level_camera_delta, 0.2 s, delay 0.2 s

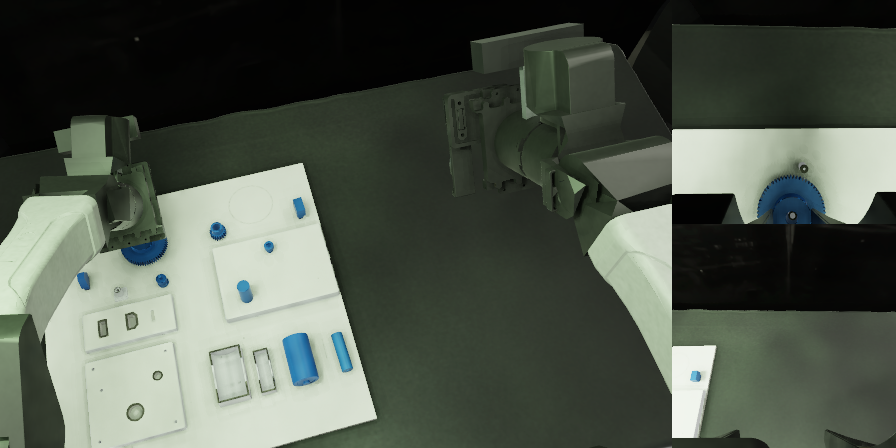R 158 592 394, -19 66 72, 97 1 24, 74. L -271 783 402, -14 86 49, 97 1 26, 30. Camera 819, -1 88 48, 100 1 0

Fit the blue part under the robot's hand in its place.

R500500500500500500500 L500504499500501499490
